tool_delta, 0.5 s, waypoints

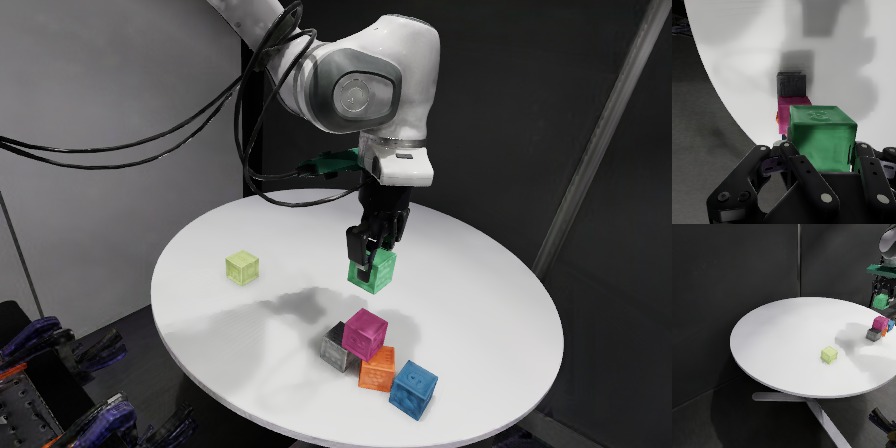R 94 317 476, 2 100 -1, 63 0 77, 49. Camera 517, 5 45 89, 99 -11 0

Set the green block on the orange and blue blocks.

R423489526501503494460
